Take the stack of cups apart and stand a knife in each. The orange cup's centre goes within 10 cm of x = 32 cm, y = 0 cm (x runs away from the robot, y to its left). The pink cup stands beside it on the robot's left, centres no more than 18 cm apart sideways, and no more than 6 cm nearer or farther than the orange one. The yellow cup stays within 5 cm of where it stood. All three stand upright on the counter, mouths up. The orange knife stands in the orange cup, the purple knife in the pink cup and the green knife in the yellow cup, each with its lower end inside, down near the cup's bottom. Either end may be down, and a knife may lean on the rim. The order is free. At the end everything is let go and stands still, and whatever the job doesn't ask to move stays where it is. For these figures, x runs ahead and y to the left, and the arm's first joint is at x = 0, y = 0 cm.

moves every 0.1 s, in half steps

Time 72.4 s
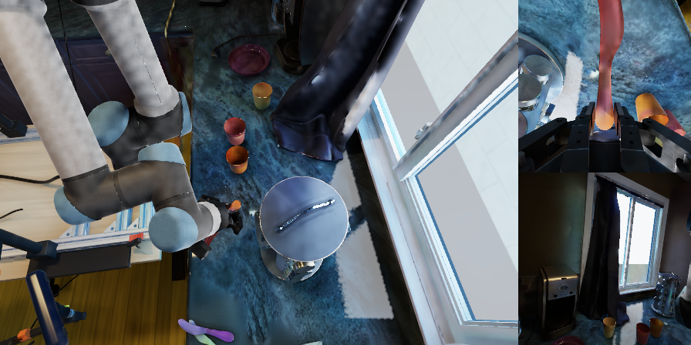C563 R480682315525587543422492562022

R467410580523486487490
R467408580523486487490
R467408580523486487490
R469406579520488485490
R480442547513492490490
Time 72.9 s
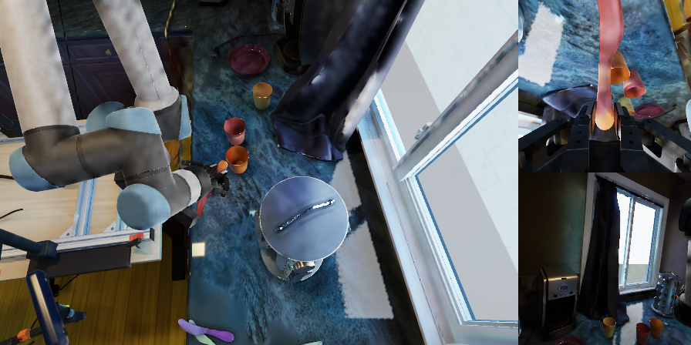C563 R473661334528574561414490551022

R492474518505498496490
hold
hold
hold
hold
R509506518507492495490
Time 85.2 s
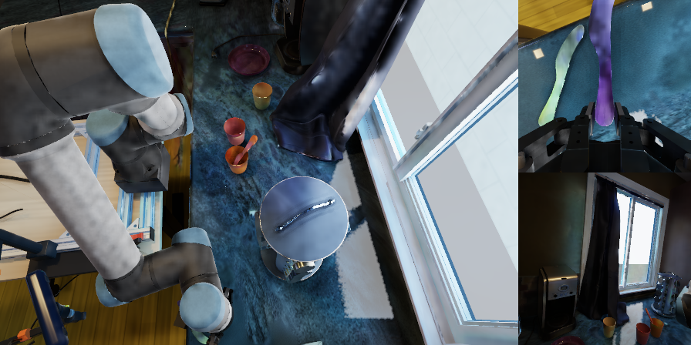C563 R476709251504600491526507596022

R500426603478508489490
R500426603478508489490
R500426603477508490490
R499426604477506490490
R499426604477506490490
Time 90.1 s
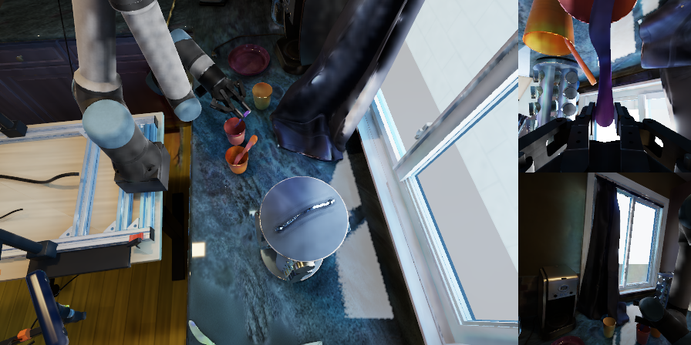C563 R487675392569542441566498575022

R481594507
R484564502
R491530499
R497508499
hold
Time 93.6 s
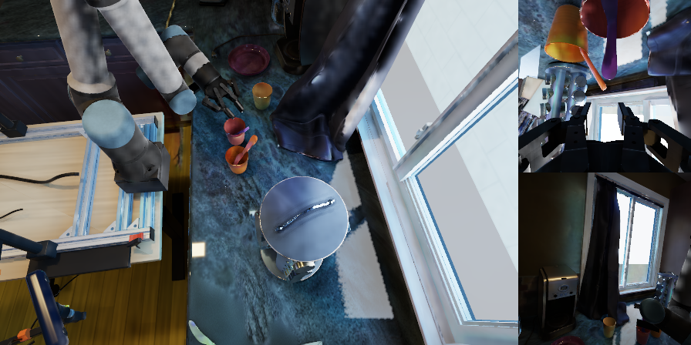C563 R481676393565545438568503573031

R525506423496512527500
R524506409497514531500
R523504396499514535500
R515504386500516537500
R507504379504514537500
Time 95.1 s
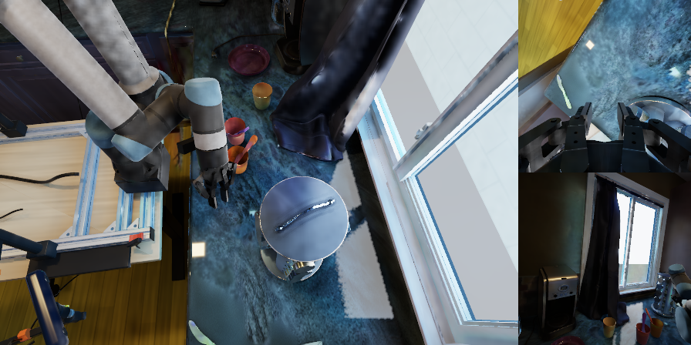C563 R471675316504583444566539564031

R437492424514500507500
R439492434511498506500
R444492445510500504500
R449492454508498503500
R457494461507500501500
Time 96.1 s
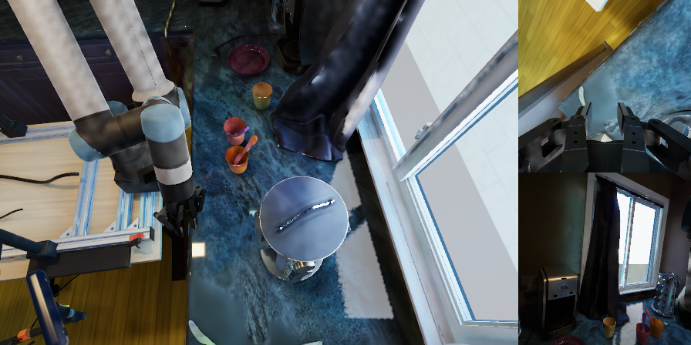C563 R454672298501588452564536568031

hold
hold
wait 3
R504500494502498499500
R514498475504498500500
R528496446508498499500
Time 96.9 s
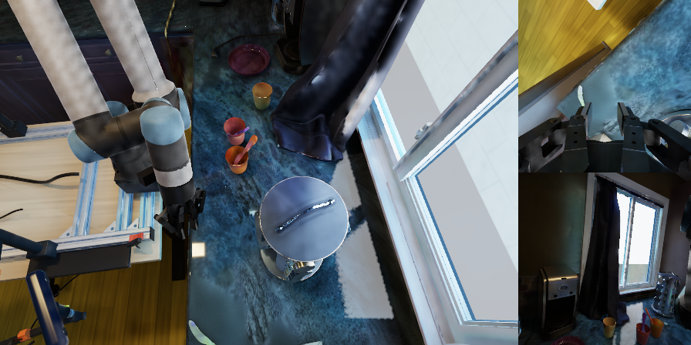C563 R455672296502589454563535569031

R542498416513498499500
R552504389516498496500
R560516366520498496500
R564532347521500494500
R564554337522500496500
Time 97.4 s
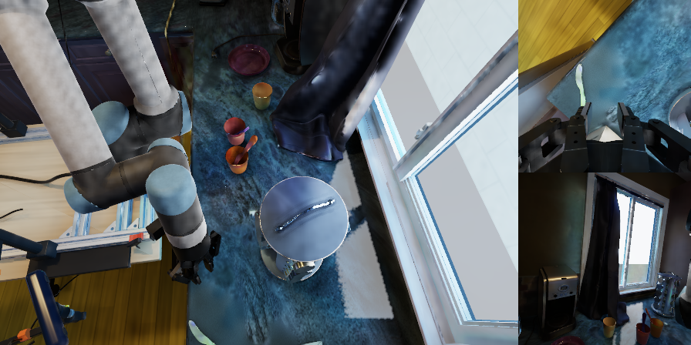C563 R467676268505594467563523574031

R559576334521500494500
R552596335521498494500
R543610345522500491500
R537618360520500492500
R528618381519500493500
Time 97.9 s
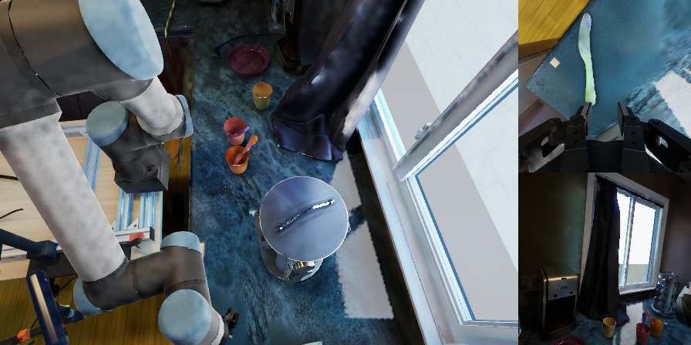C563 R478699234511598483564506577031

R520608404513500495500
R511588431511500496500
R505556459507502495500
R503526481
R501506493
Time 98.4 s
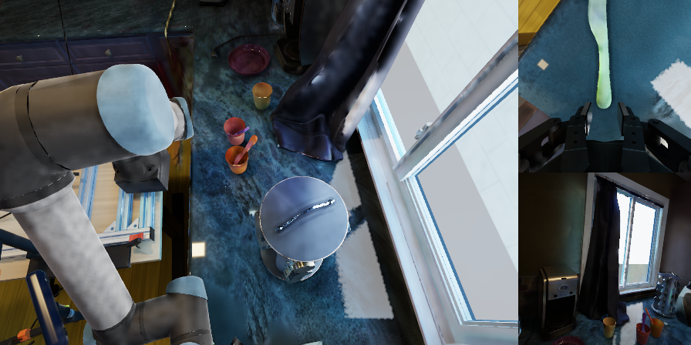C563 R480713222514598490564499577031

hold
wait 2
R501512497498498501500
R501524497
R504530499
R502530499
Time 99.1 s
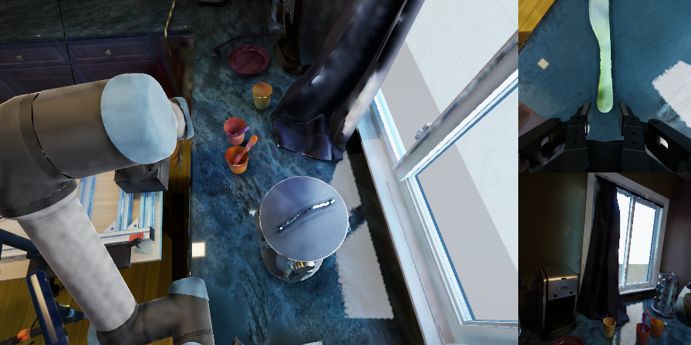C563 R480717222514598489564500577031

R502528499
R502520499
R502512499
R502504499
hold
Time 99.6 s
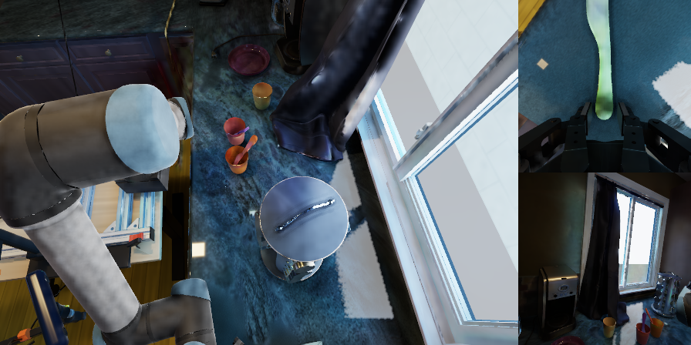C563 R480720222514598489564500577031

hold
hold
R500500500500498500469
R500500500500498500469
R500500500500500500472
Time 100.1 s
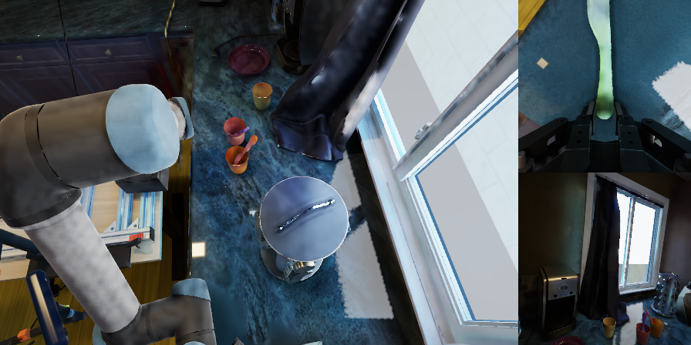C563 R480720221514598489563500578020

R500500500500500500480
R500500500500500500480
R500500500500500500480
hold
hold
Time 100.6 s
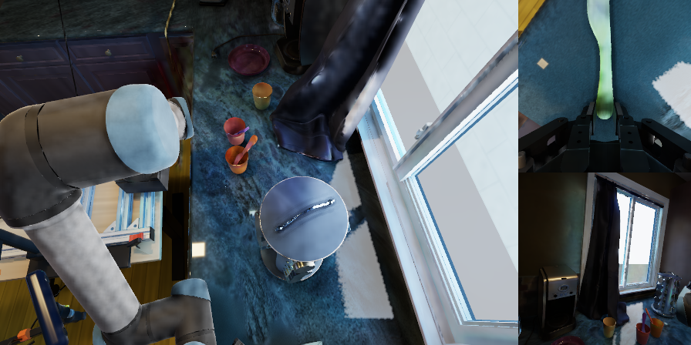C563 R480720221514598489563500577020

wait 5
R500498500
R500486500
R500476500
R500454539492504497490
R503438577486510493490
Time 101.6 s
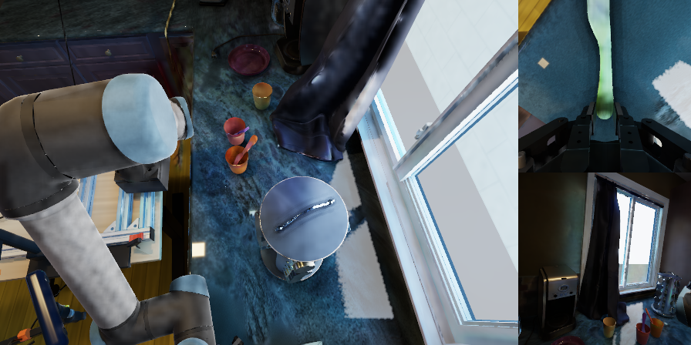C563 R480716225515598487565501576020

R503424604480514489490
R504424602480516489490
R503424604478516489490
R503426604478516489490
R503424604478514487490
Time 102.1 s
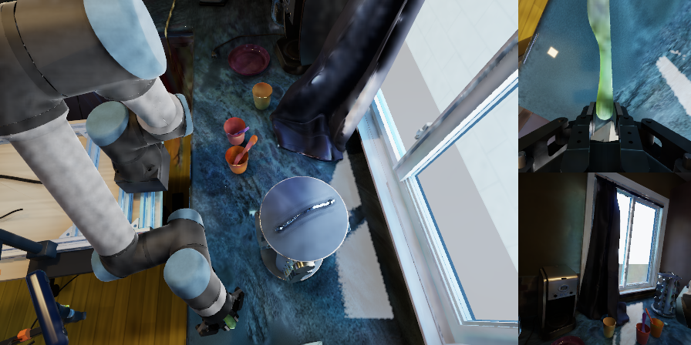C563 R481700249520593469574506567020

R503426604478514487490
R501424605478514489490
R501426605478514489490
R501426605478514489490
R501426605478514489490
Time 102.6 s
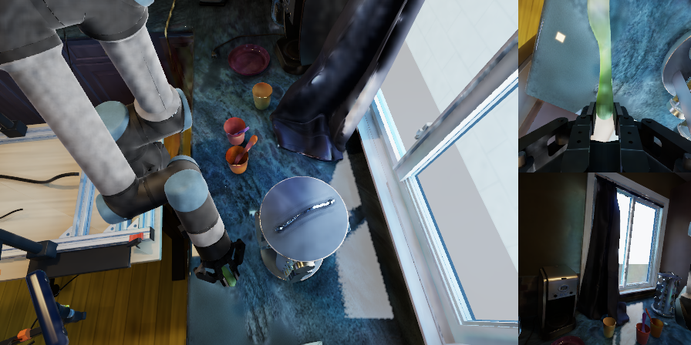C563 R481685270524585454581510559020

R501426605480516489490
R501426605480516489490
R502428607480514487490
R502426607478514487490
R499426606478514487490
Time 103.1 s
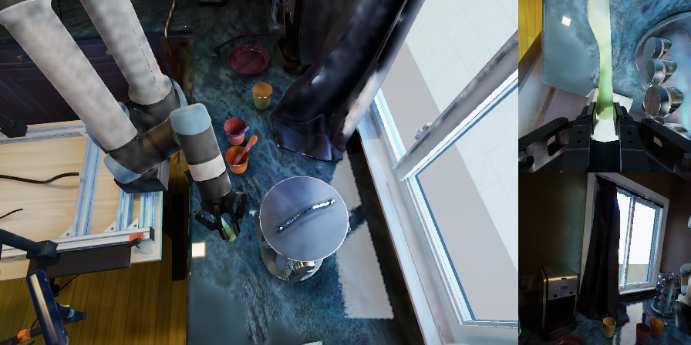C563 R482667296524573436588510546020

R499426606478516489490
R499428606480514489490
R500428608480514489490
R499428606480514489490
R502426607478516489490
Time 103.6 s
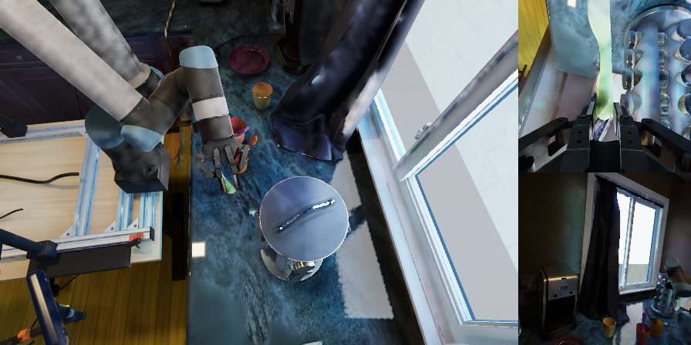C563 R482651320521560423594509533020

R501426605478516487490
R501426605478514487490
R499426606480514487490
R501426605480514489490
R502426603480514487490
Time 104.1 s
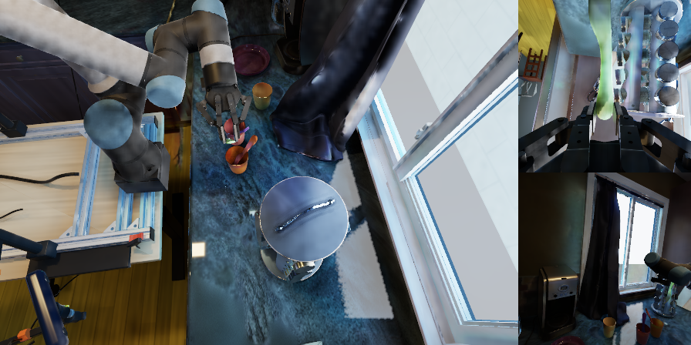C563 R482635344516545412598506521020

R501450566487508490490
R501454562488508492490
R499472539494506496490
R501454566488510492490
R498470544491506493490
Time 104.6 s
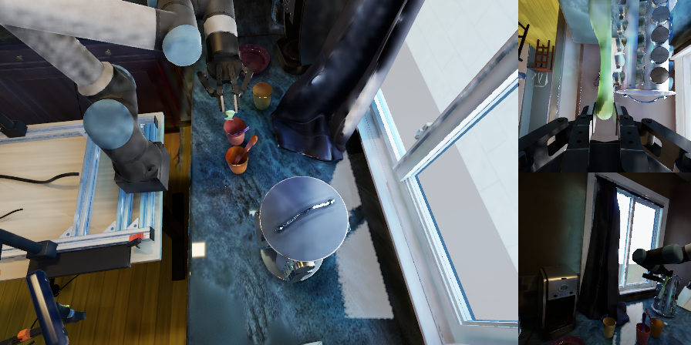C563 R482626358512536407599502514020

R500450571486508491490
R500470543491506495490
R501476530494504496490
hold
hold
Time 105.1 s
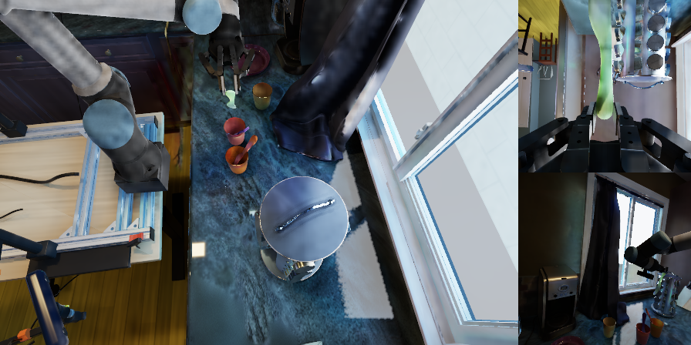C563 R482621365510530405599500511020

hold
hold
R499474539494506496490
R499448578486510493490
R500454569488510492490
R500480528494504496490
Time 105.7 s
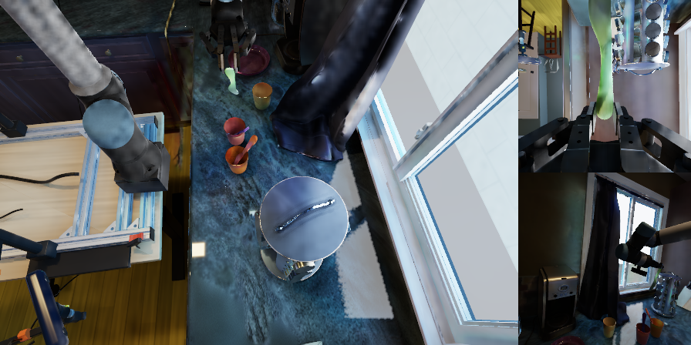C563 R482614375507524403600497506020

hold
hold
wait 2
R509506512
R529524540
R556554581
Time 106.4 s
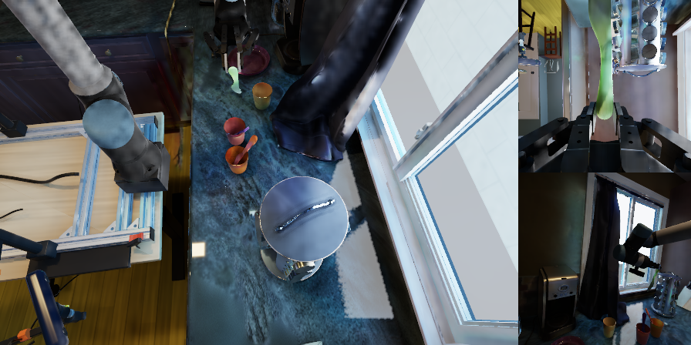C563 R484615377507524403600497506020

R575586623503498501490
R582618650
R573642667
R556658667
R535658652
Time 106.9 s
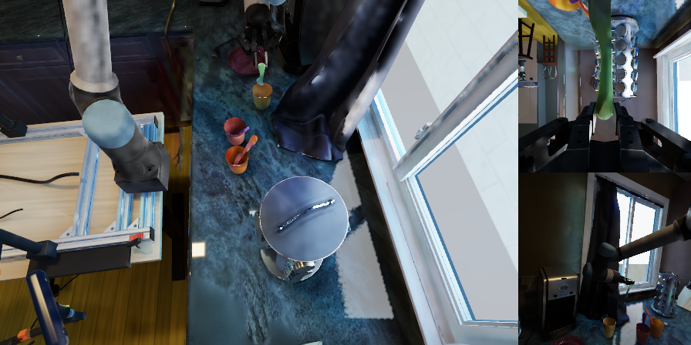C563 R501645413507525404600497507020

R517636623
R505592578
R502544536
R499514509
hold
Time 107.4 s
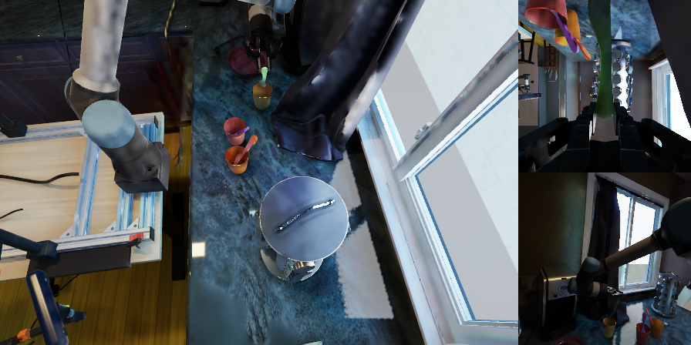C563 R502660426507525404600497507020

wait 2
R503550512
R500642526
R497678529
R494618517
R498536505
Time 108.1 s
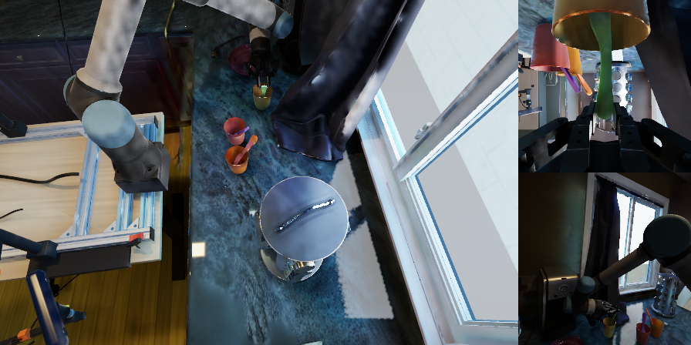C563 R502684430507526404600497507020

hold
hold
hold
R500502500500502500515
R500500500500502500515
R500500500500500500515
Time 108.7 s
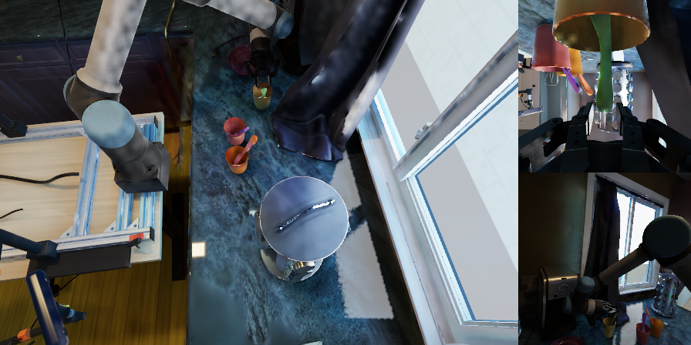C563 R502684430507525404600497506031

R499500498500500500507
R499486513
R499470529
R491438538500500500540
R485418538500500500540
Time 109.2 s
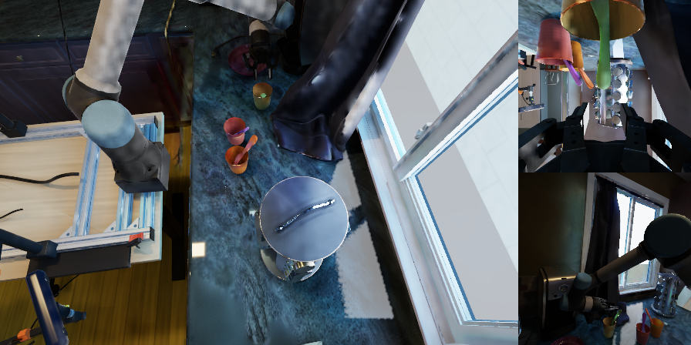C563 R502679434507525403600497506037

R468398534500500500540
R457396532500500500536
R467430520500500500523
R487468510502500499512
hold
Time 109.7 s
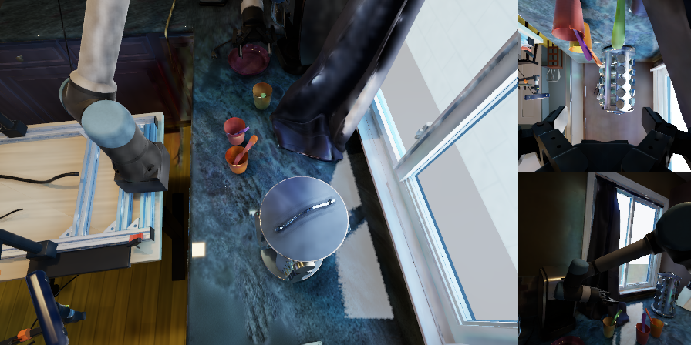C563 R495662439506525403600498506085

hold
hold
hold
hold
hold
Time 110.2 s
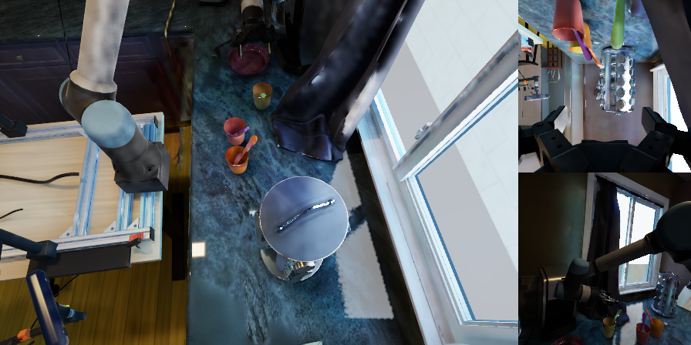C563 R495662439507526404600497506085

hold
hold
hold
hold
hold
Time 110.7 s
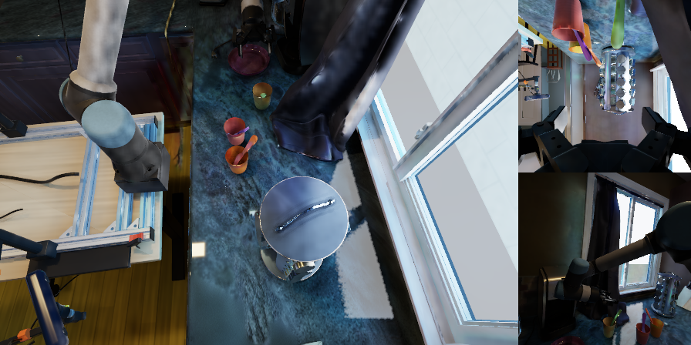C563 R495662439507526404600497506085

hold
hold
hold
hold
hold
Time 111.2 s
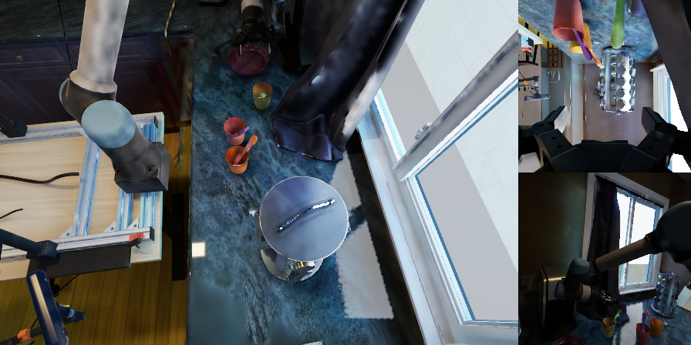C563 R495662439507526404600497506085

done
